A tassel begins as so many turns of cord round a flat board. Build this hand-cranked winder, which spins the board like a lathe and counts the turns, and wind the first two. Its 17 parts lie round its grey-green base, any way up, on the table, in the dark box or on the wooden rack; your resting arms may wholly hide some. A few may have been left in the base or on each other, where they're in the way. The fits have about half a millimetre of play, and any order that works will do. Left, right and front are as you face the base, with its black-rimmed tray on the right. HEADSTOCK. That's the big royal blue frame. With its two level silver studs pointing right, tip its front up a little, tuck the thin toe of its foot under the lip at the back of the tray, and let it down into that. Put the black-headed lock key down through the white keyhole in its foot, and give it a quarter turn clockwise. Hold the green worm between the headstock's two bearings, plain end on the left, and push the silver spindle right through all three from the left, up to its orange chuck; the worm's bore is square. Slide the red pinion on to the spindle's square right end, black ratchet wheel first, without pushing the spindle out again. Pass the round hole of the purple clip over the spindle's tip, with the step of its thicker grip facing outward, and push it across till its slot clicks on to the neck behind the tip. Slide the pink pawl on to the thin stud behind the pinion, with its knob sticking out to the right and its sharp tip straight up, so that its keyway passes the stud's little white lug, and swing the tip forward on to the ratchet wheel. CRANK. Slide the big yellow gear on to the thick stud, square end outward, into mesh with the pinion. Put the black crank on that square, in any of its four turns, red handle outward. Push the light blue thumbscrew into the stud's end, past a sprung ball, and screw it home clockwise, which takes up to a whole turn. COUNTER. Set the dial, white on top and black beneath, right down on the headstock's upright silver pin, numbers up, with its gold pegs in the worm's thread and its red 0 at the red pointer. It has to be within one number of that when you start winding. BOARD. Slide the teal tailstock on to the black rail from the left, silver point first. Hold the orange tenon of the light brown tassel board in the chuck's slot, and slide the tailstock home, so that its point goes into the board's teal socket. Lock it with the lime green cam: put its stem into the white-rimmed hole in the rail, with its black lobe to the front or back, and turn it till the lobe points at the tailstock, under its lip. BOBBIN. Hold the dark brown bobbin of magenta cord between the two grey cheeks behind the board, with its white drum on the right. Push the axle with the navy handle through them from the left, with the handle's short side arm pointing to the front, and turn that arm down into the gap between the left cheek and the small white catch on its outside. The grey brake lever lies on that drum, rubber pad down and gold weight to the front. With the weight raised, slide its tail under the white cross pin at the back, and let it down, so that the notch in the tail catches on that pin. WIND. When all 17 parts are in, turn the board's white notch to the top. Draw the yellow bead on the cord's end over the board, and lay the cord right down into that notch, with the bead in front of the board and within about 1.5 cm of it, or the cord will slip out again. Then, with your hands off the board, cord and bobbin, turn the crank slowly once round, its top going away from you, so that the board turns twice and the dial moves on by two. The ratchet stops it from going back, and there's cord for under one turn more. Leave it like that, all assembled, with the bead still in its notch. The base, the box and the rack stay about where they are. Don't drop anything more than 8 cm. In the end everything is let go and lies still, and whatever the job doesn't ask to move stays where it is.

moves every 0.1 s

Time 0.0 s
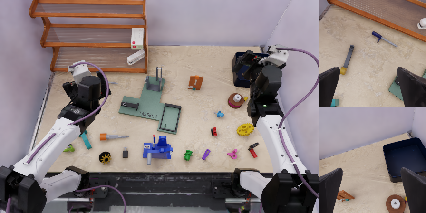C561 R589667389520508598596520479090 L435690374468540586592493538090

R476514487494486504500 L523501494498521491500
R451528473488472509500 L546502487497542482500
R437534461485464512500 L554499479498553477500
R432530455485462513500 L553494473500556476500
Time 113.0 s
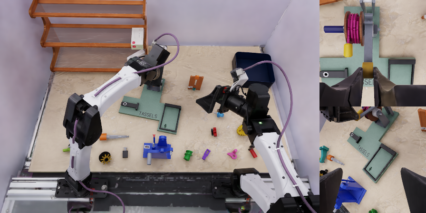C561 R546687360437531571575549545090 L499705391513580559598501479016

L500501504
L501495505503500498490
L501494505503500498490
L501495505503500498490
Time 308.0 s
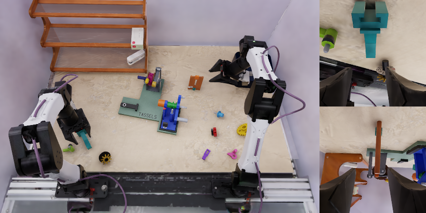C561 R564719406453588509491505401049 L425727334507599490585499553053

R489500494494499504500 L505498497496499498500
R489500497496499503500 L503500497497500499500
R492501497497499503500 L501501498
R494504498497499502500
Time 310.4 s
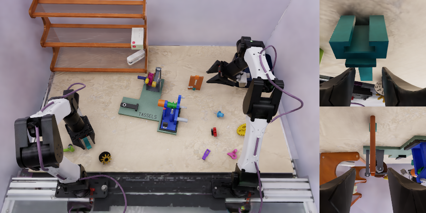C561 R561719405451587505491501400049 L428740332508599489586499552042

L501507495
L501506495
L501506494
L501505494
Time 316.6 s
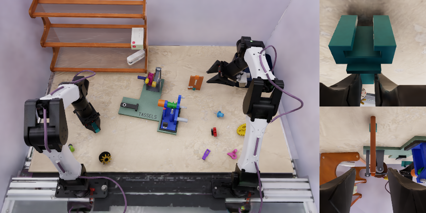C561 R561719405451587505491501400049 L434740350509599491581498559018

L500505493
L500504493
L500502496
hold
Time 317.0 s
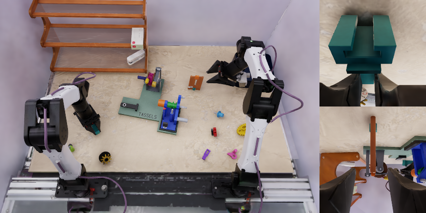C561 R561719405451587505491501400049 L434741348509599490581499559018

hold
hold
L500500500499500500524
L500500500499500500524
L500500500499500500523
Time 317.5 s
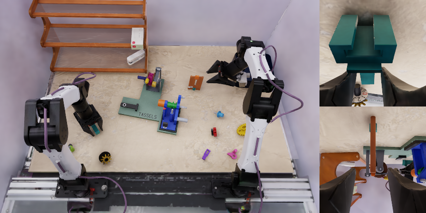C561 R561719405451587505491501400049 L434741348509599489581499559040

hold
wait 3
L499491499
L499483498499500500500
L497471502
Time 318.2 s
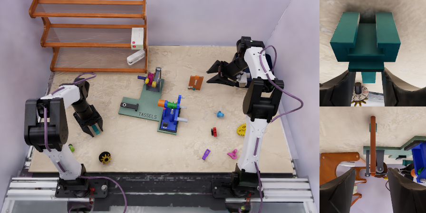C561 R561719405451587505491501400049 L434740347509599487581500559041

L496461508503500500500
L496466508504500500500
L497475503503500500500
L498485498
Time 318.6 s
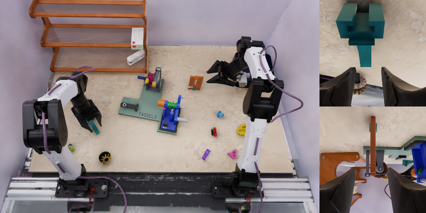C561 R561719405451587505491501400049 L434733349509599488581500559041

L499490498
L498491500
L498492502503501500500
L498492503503501500500
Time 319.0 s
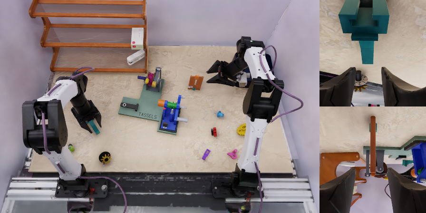C561 R561719405451587505491501400049 L434733348509599487581500559041

L498493503503501500500
L498496502
L499499500
hold
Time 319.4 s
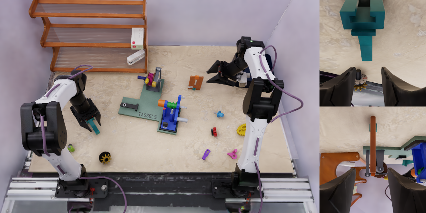C561 R561719405451587505491501400049 L434731349509599490581499558041

hold
hold
L493496510516497513509
L486491520532494526509
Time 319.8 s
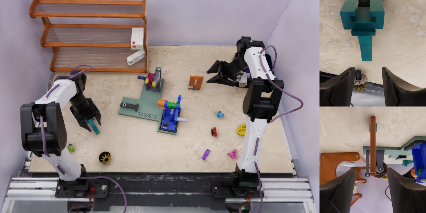C561 R561719405451587505491501400049 L433730349506600494581498558046

L485483521543493534514
L487477522548493537509
L487476523548492537514
L484478521547490537509
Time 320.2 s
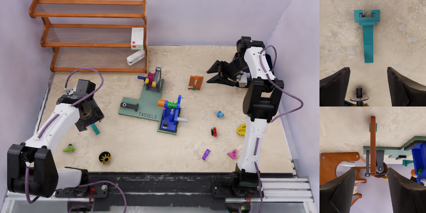C561 R561719405451587505491501400049 L433723350477591536583498556061

L484477519547489536511
L484474519550488535506
L491506513545492530500
L497538507539496526500
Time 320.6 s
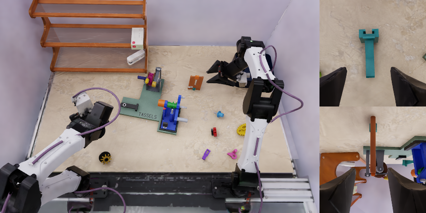C561 R561719405451587505491501400049 L432723350455561566584503554069

L498537506528496517500
L498514511522495508500
L501486520521493500500
L501479519519493497500
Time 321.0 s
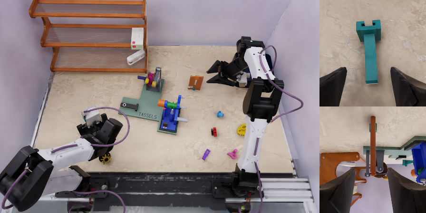C561 R561719405451587505491501400049 L432733349450548573584506554069

L499486511513494499500
L498490507510495500500
L498493506508496500500
L497496503505497501500
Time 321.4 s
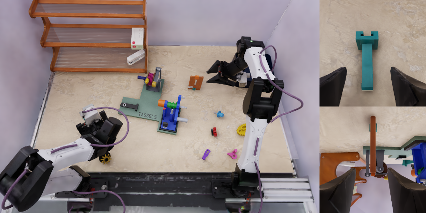C561 R561719405451587505491501400049 L432729352448541575582499557069

L498500500
L498503498
L499505497
L499505497
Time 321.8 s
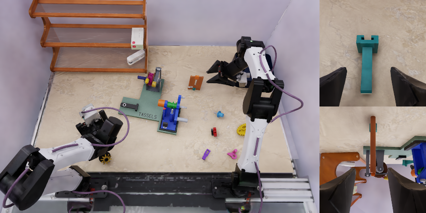C561 R561719405451587505491501400049 L432729352446539575581499559069

L500504497
L500503497
L501501499
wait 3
L498501514501503499495
